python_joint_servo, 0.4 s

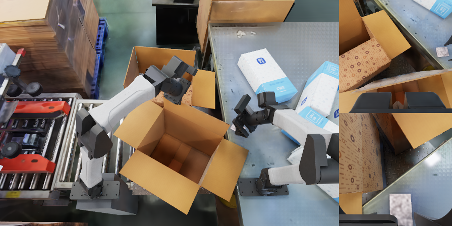R joints 1 82 42 -31 -26 -47, 259 -300 351, 28 45 -85, 79 -61 -5, 70. L joints -46 115 113 -56 4 -8, 313 -3 502, 33 -44 -84, -65 -75 13, 0. Camera -122 46 1212, 48 -1 -88, -2 -100 0
right.servo_j([0.013, 1.436, 0.739, -0.547, -0.461, -0.814])
right.gripper.move(0.070)
left.servo_j([-0.805, 1.998, 1.977, -0.970, 0.064, -0.148])
left.gripper.move(0.000)

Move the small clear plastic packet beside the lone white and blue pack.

right.servo_j([0.016, 1.462, 0.697, -0.402, -0.498, -0.845])
